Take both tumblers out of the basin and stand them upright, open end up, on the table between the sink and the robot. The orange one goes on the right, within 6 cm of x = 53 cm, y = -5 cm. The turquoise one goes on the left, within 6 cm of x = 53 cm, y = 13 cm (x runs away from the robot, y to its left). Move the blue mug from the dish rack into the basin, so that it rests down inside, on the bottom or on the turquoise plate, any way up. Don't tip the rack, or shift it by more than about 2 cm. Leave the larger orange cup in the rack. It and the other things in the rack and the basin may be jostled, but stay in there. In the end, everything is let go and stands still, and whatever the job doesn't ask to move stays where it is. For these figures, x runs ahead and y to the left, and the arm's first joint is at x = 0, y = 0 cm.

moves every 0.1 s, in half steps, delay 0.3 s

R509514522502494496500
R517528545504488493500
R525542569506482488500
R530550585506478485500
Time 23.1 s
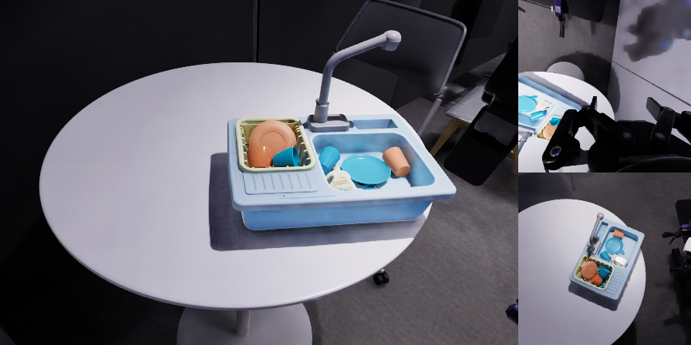C541 R533537291472595489436473428088e654461239

R527546582506478485500
R525544583506478485500
R525540583508476484500
R526540585508476484500
R526542588507474483486
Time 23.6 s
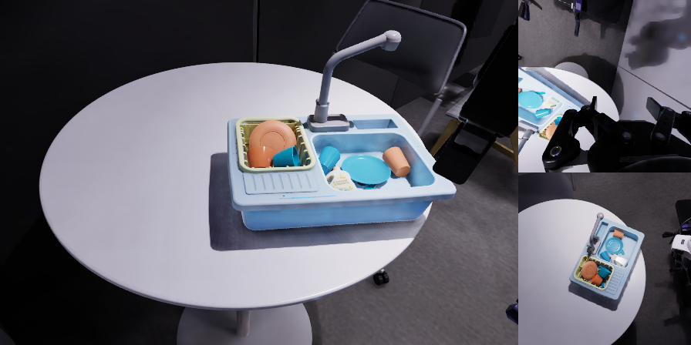C541 R538546303480597490442480421088e650460243

R526542590507474483486
R525542592507474483490
R524542593507474481500
R524544593507474481500
R524544593507474483500
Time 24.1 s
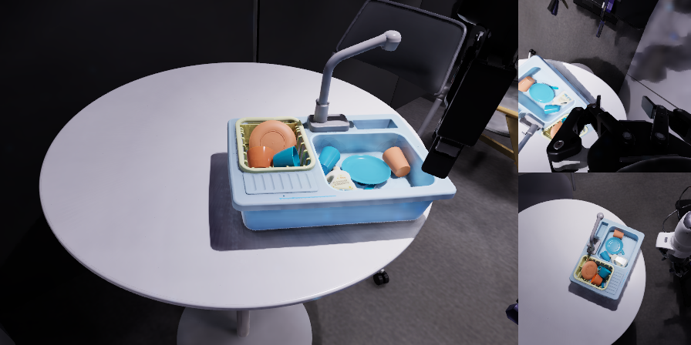C541 R544556317491599492453488413073e642459251

R524544593507476483500
R523544595508476484500
R522544597508474484500
R522544597508474484500
R522544597507474486500
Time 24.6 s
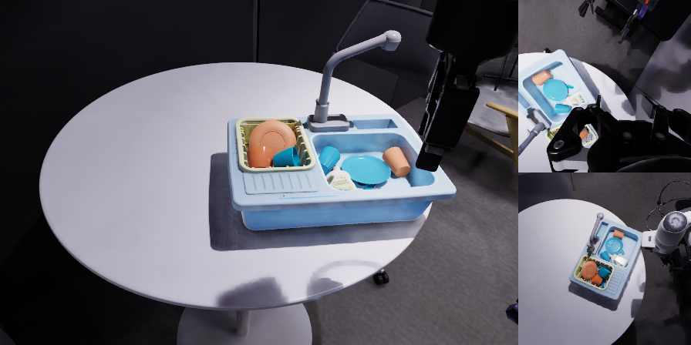C541 R551566334503600495466497406074e633459260

R521544599507474486500
R521546599507474486500
R523546600508474484500
R521546599508474484500
R521546599508476484500
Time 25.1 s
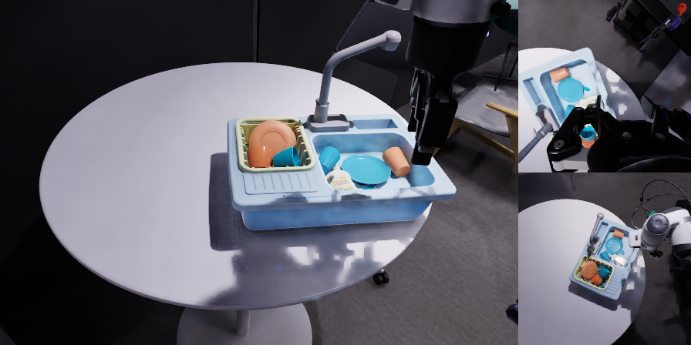C541 R556575349513599500480503402074e625462270

R521546599508476484500
R523546600507474486500
R523546600507474486500
R523548600507474486500
R523548600508474484500
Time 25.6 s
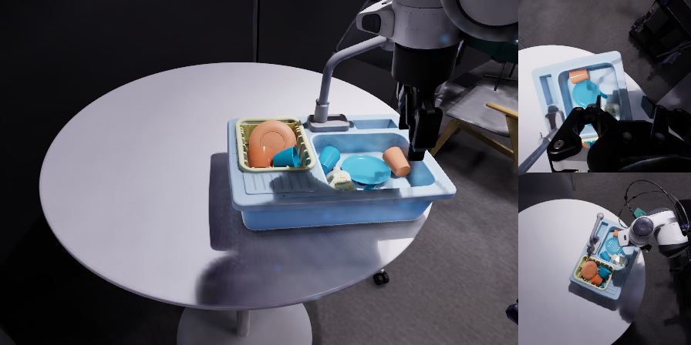C541 R561583362521598506493508401074e619465278

R520550592507476486500
R517548581506480488500
R513544570506484489500
R510536559506486492500
R504520545505488496500
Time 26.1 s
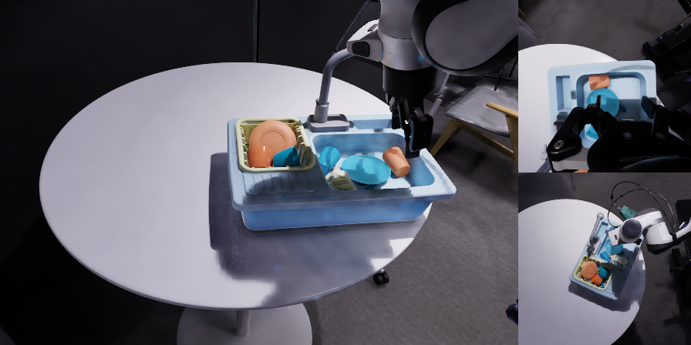C541 R567593376528595513507511401074e613470287

R503516538504490497500
R504514531504492497500
R505514530504492497500
R505516530504494497500
R503514529504494497500
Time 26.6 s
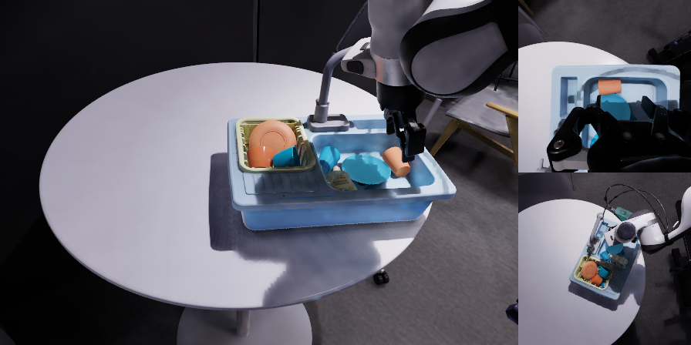C541 R568600382531594516512512402074e610474292

R503514529504494497500
R503514529504494497500
R504510527504494497500
R503506524504494497500
R500502522503494499500
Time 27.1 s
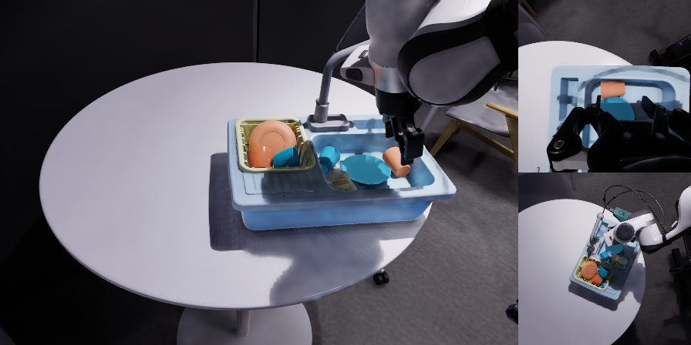C541 R569603384532593516514512402074e609476293

R499498520
R499496520
R500496518
R501498516
R500500509
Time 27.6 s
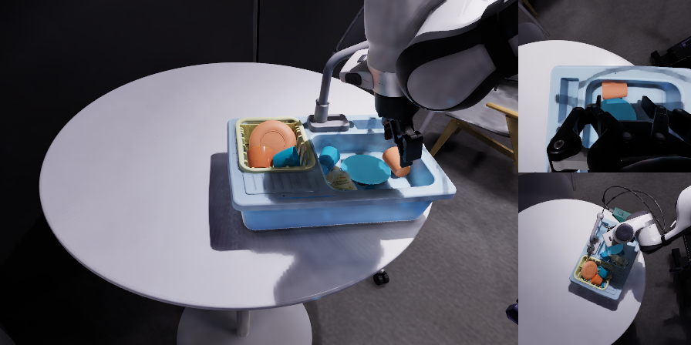C541 R569604385532593517515513402074e609477294

R500500504
hold
hold
hold
hold
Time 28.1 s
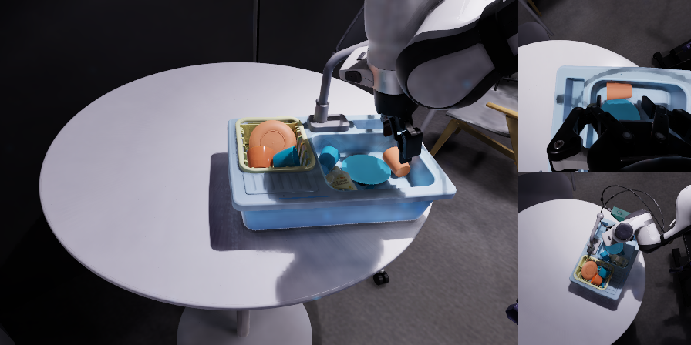C541 R569603387532593518517514402074e608477295

R502514501500496500500
R505526503500494500500
R506526501500494500500
R511530501
R512528499
R512524499
R511520497
R511518497
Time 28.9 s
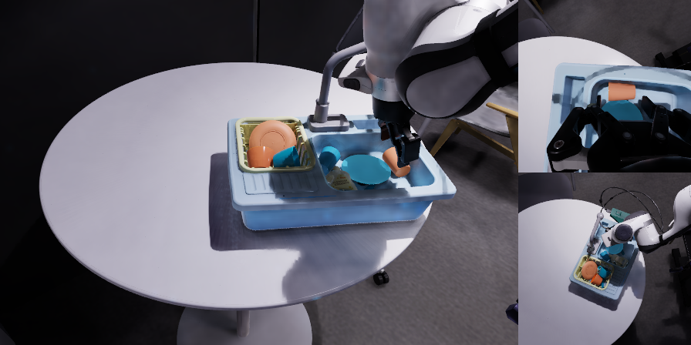C541 R570608388531593520520514403074e607479297

R511516497
R511518497
R511518497
R509512496
R507508495
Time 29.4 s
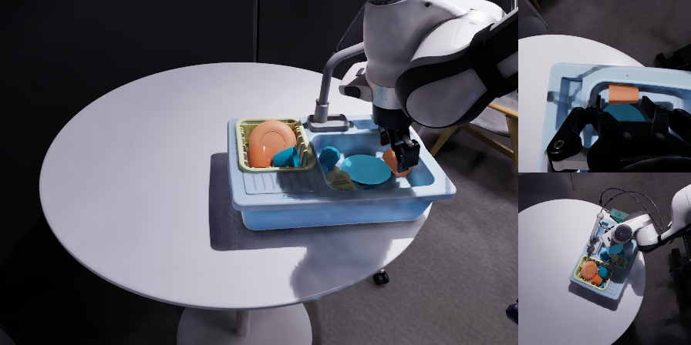C541 R571611389531593520520514403074e607480298

R505502494500500500460
R505500494500500500460
R505500494500500500460
R505500494500500500460
R505500494500500500460
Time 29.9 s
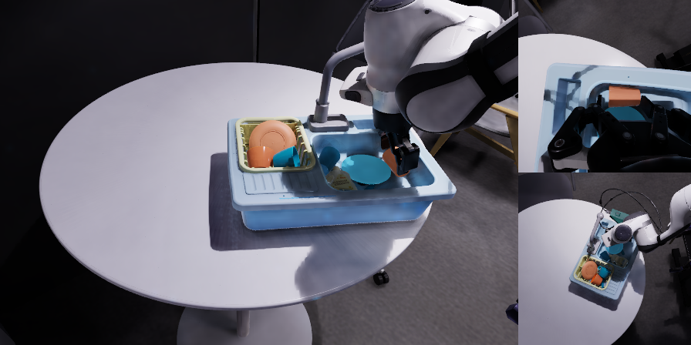C541 R572613389531593520520514403060e606481299

R505500494500500500460
R505500494500500500460
R505500494
R505500494
R505500494
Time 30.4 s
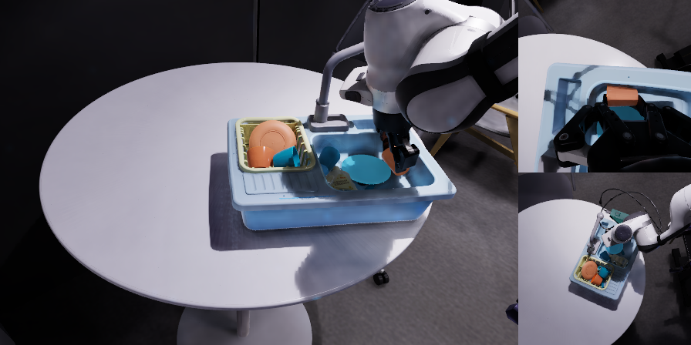C541 R572613389531593520521514403053e607481299

R505500494
R505500494
R505500496
R505500496
R504500497
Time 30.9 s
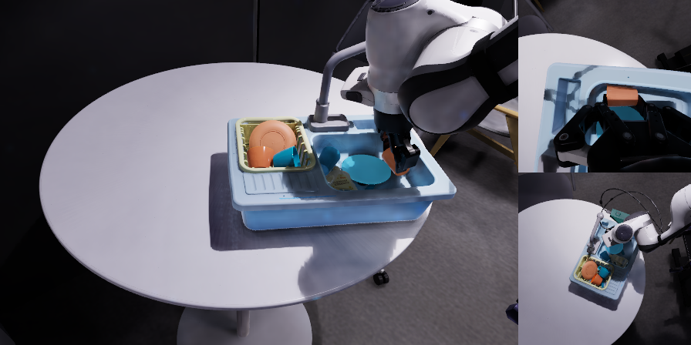C541 R572613389531593520521514403053e607480298

R504500497
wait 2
R496472491500506500490
R488444485501512503490
R471408474502522505490
R453378464503530508490
R431386455504540513490
R413406450505546516490
R405438453505552516490
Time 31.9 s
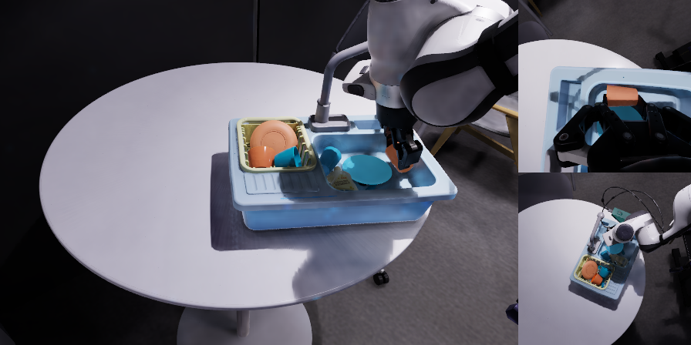C541 R570603386532593518511516402053e608477294

R400464457505554516490
R399478464505554516490
R399484465505554516490
R396484466505554516490
R393486467505554516490
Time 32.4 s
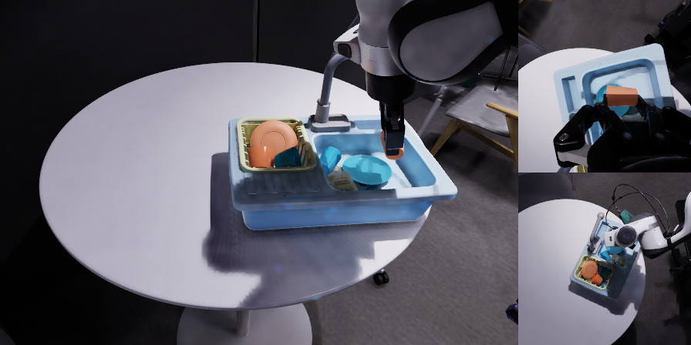C541 R557593376529595514478520405053e609473288

R392486469504554518490
R392488469504554518490
R392488469504556518490
R392486469503556515490
R391486466503554515490
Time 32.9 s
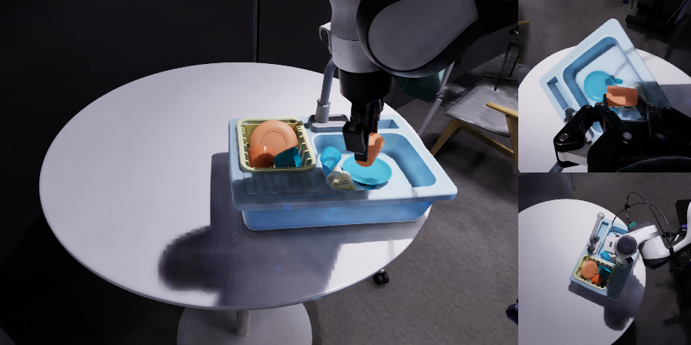C541 R545591369524597510448521417053e606474286

R390486468503554515490
R413490477501538512490
R418496480501534512490
R423500483501532512490
R425502484501530512490
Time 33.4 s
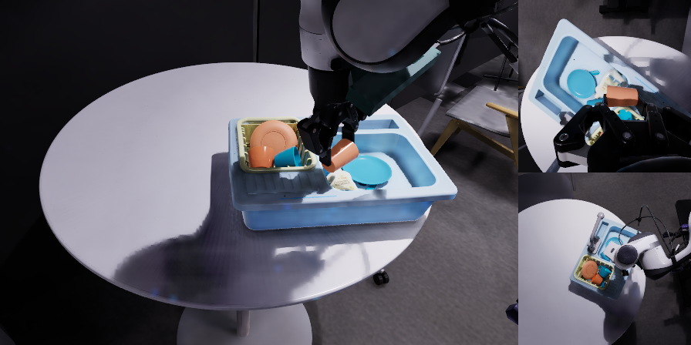C541 R530589361518598508422519441053e602475284

R432510487500524509490
R439516491500516509490
R445520497498512508490
R448520500498510508490
R449518503500508509490
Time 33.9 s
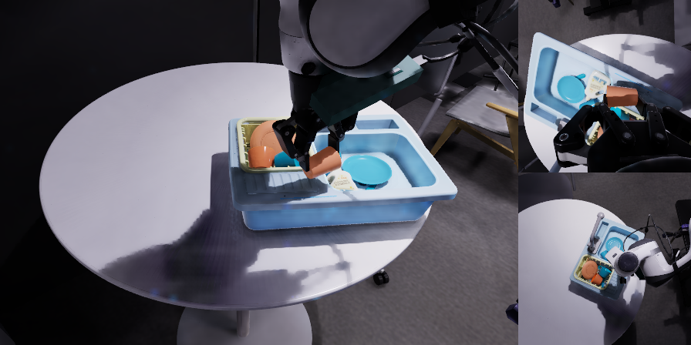C541 R525590358517598507413518453053e600476284

R447516502500506509490
R447514502500506509490
R448512500500506509490
R452508502500504509490
R455504504500502509490
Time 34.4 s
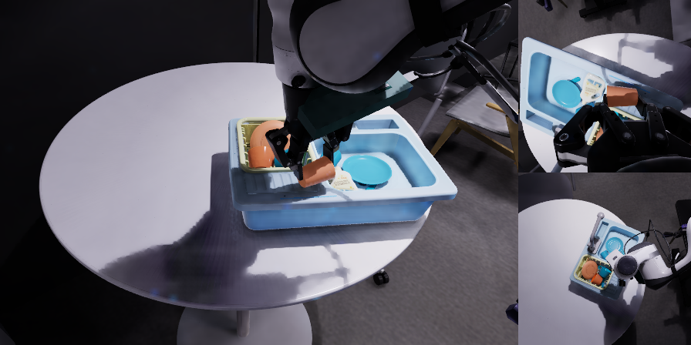C541 R523594357516598506411517457053e598478285

R457500505498502508490
R459500506499502506490
R459498506499502506490
R459500506499502506490
R464500504
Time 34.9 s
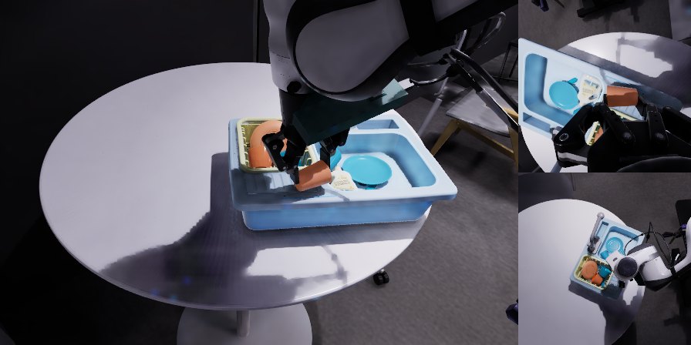C541 R522595357516599506411517458053e597479285

R476502503
R487502502
R496500503
hold
R504496500
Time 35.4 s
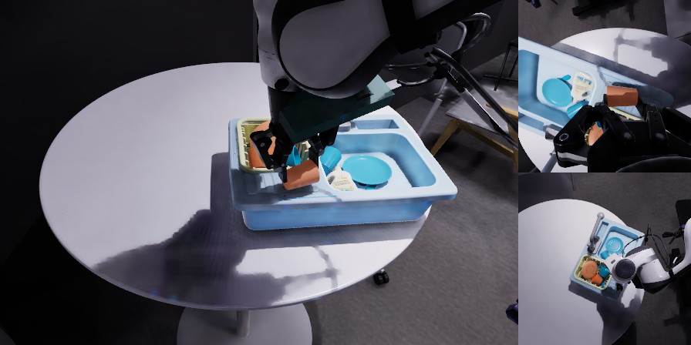C541 R516595357513599506410514459053e595480286

R505496498
R506498497
R505498496
R505498496
R505498496
R505498496
R505498496
R505500496
R505504496
R506508497
R505512498
R503510499
R502508501
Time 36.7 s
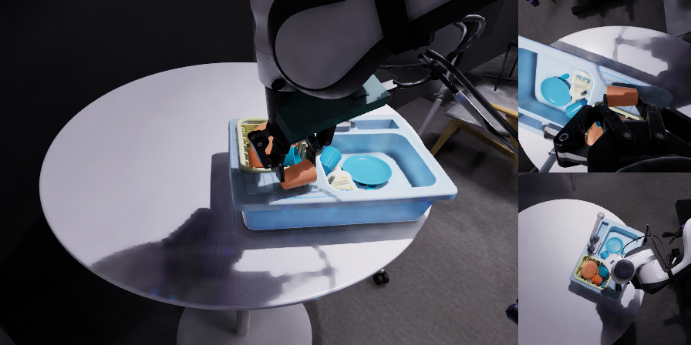C541 R516595357513599506410514459053e595481286

R500506500500498500517
R499506502500498500517
R499506502500498500517
R499506502500498500510
R499506502
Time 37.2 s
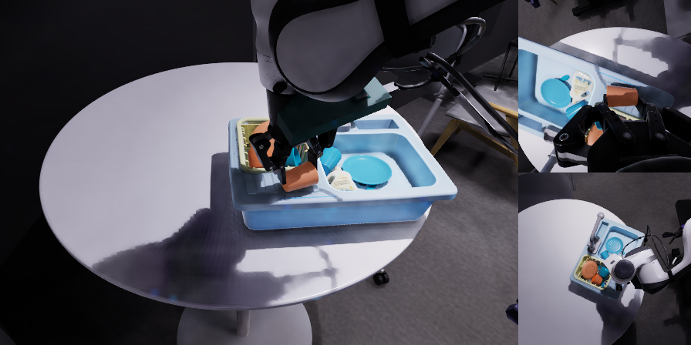C541 R517596357513599505410514459059e595481286

R499504502
R499504502
hold
hold
hold
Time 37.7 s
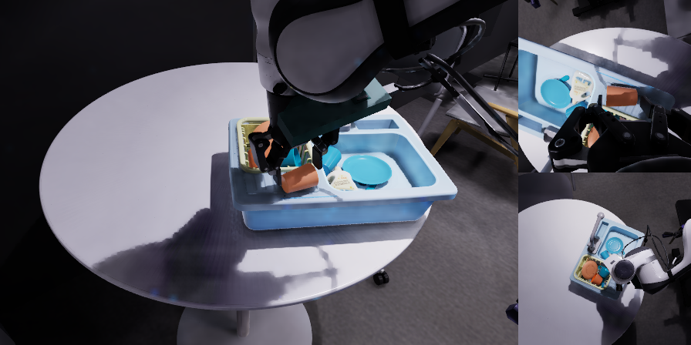C541 R517596357514599505410515459070e594481286

hold
R496500503
R496470503501502503500
R498442504
R501436503495514506500
R507440499486528509500
R515458497480540512500
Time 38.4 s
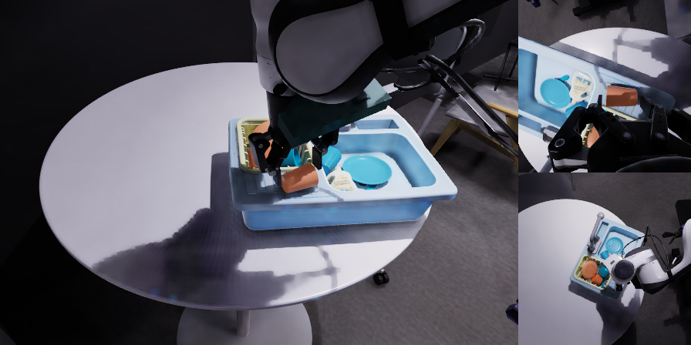C541 R516594358512599506410514459070e595480286

R517474498477546513500
R517486498476550512500
R516490495474550511500
R514490491474550511500
R512490490474552511500
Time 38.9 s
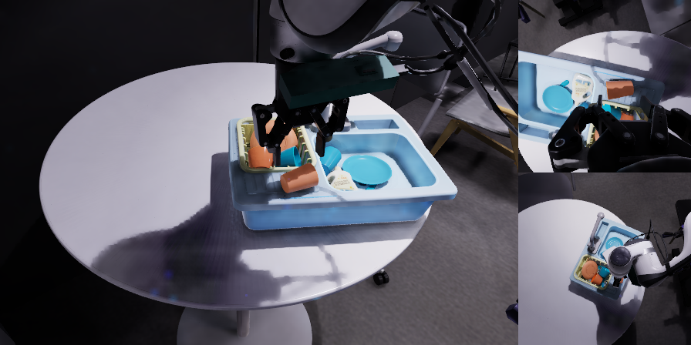C541 R517589359504600494403502476070e598479287

R510492489474552511486
R511494488473552513486
R514494487473550513489
R514494487473550513500
R514492487473552513500
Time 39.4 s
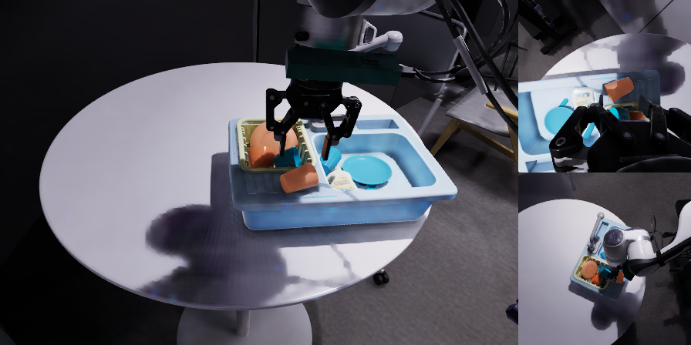C541 R519589360488597480401490510056e601479290

R512490486473552513500
R512488486475552514500
R511486488475552514500
R511486488475552514500
R511486488475552514500
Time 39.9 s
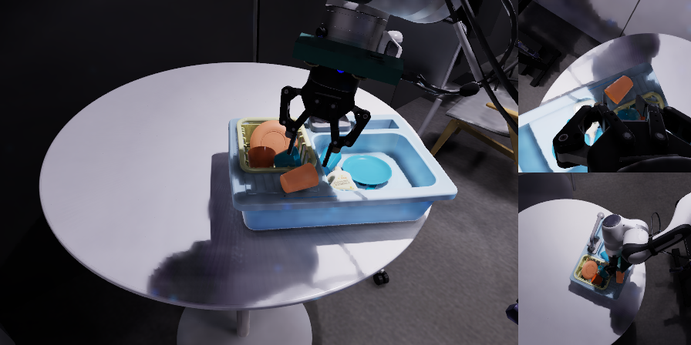C541 R521590360472591470410486540055e604478293

R511486488475552514500
R511486488475552514500
R511486488475552514500
R512486486475552514500
R512486486476550512500
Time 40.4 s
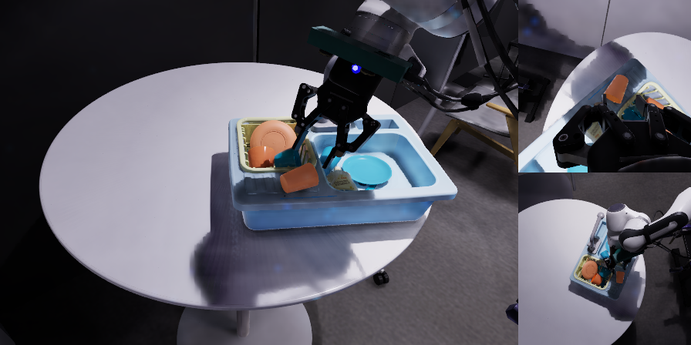C541 R522590361455584468426485565055e608477293

R512486486476548512500
R509492487482538509500
R506496485486528506500
R503500486488522505500
R498500486489518503500
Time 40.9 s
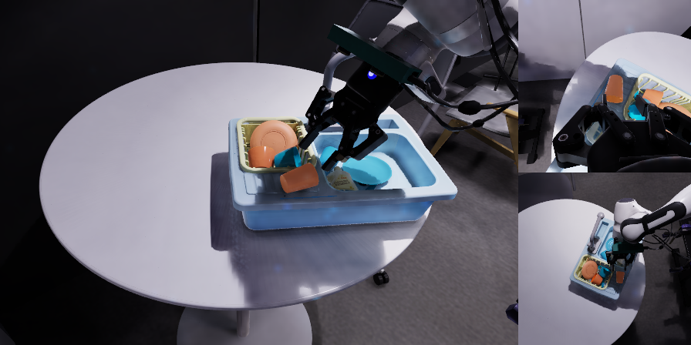C541 R523591361439574473449489586055e611475293

R499496488492514503500
R501494489495510502500
R500490491496508500500
R500490491496506500500
R499488493496506500500
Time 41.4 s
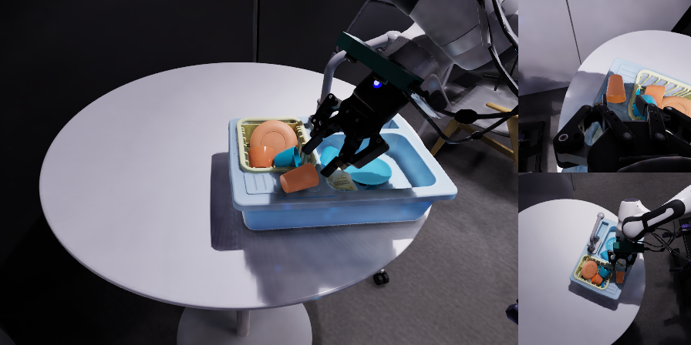C541 R523593361435572475455491589055e611475293

R499488493496506500500
R501488494497506501500
R503490495
R503494495
R502496496
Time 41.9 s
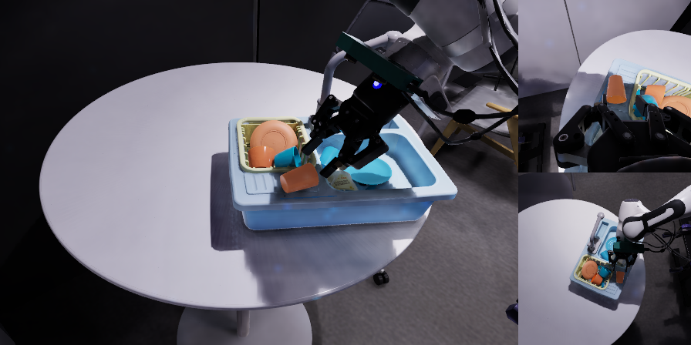C541 R523592360435572475458493590055e612474293

hold
hold
hold
hold
hold
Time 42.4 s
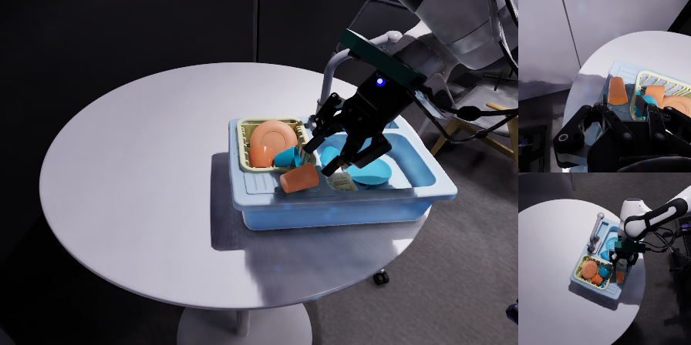C541 R523591359435571475458493591055e612474292

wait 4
R490514497500496500500
R484522492500494500500
R483524493500494500500
R482528495
R479528501
R478526502
R478522504
R477520506
R477520506
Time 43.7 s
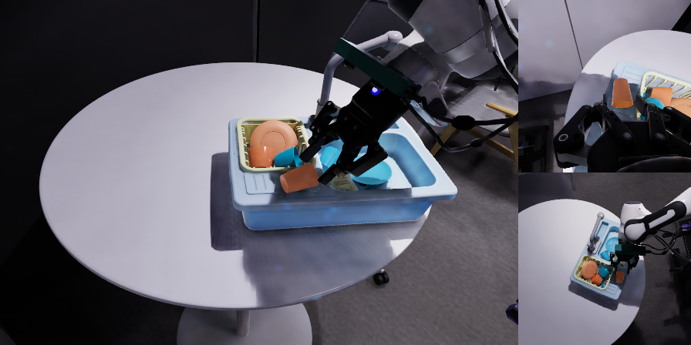C541 R522594357435572474457494590055e611474293

R477522506
R478522507
R483518507
R485514508
R488510510504496502460
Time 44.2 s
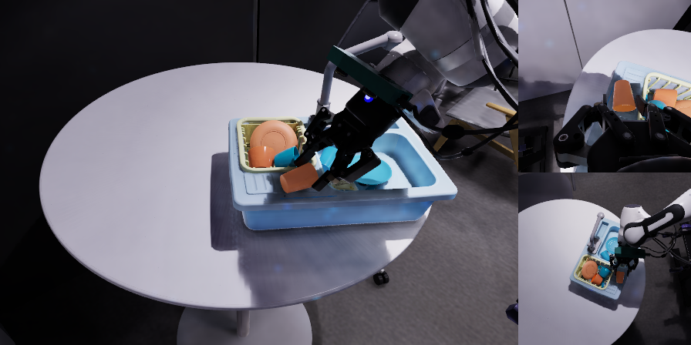C541 R519597356435572474457494590055e610475293

R488508510504496502460
R488508510504496502460
R489508508502496501460
R493508505501498498461
R498508504501498498461
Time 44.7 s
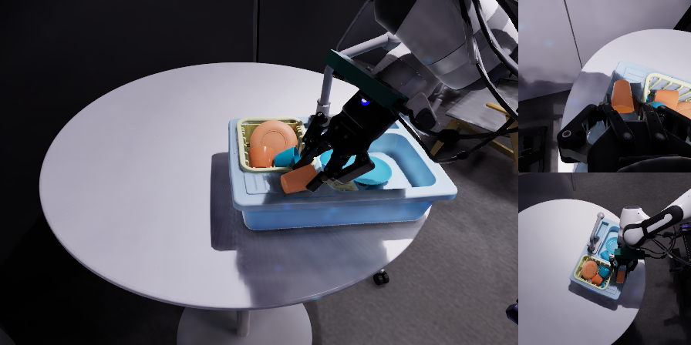C541 R518597356435571474457493590039e609476294

R501508503501498498461
R504508502
R504508500
R504508500
R504508500
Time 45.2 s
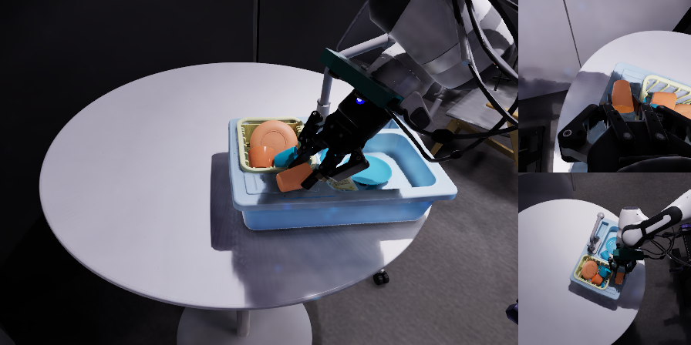C541 R517597357435571474456493590039e608477294

R504508500
R504508500
R504508500
R504508500
R504508500
R504508500
R504508500
R504508500
R504508500
R504508500
R504508500
R504508500
R504508500
R506492492505494494490
R507474483511488488490
R520462474519480481490
R534450466524478476490
R556450461528478472490
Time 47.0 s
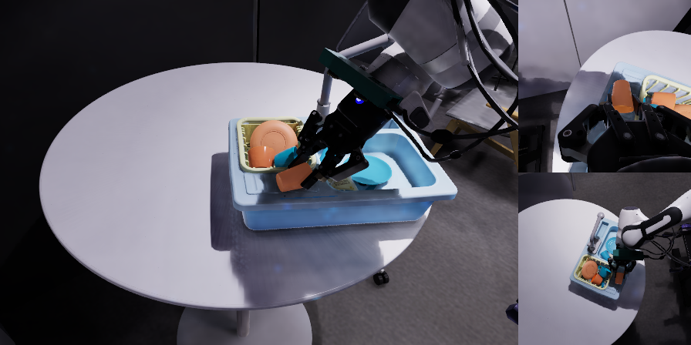C541 R517597357438574474452491587039e608476293

R578454459529478470490
R595460457529478470490
R603464454531478471490
R604466455531476471490
R604466452533476472490
